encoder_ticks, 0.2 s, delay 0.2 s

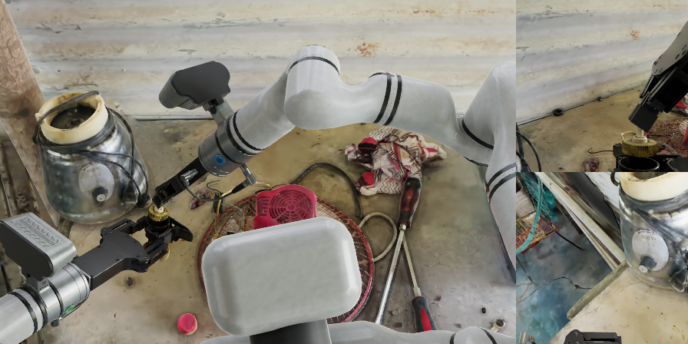R joints 79 86 -122 -86 -99 -62 218, 372 124 171, 20 60 -78, 66 -66 -34, 5. L joints 17 -108 80 115 91 64 -119, 348 145 127, 67 -66 -34, -70 -71 -1, 43. Camera -149 60 812, 65 -10 -75, -15 -99 0
2952,3027,660,1069,926,1342,4528,5,2236,818,2960,3361,3085,2772,694,43

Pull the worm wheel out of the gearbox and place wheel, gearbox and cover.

2963,3010,673,1075,947,1326,4519,0,2236,818,2960,3361,3085,2772,694,0
